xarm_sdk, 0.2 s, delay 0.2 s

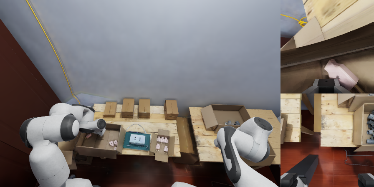R 259 -535 331, 0 2 -100, 3 -100 -2, 78. L 457 396 39, 22 56 -80, -26 -76 -60, 0. Camera -41 -50 1140, 63 3 -77, 5 -100 0
right.set_servo_cartesian([258.9, -535.0, 330.8, -178.8, 0.2, 1.4])
right.set_gripper_position(850)
left.set_servo_cartesian([456.7, 395.9, 39.4, -143.1, -1.2, -19.8])
left.set_gripper_position(0)

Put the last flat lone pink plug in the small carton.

right.set_servo_cartesian([258.8, -535.0, 331.0, -178.8, 0.2, 1.5])
left.set_servo_cartesian([418.5, 361.7, 30.8, -146.2, 0.0, -5.2])
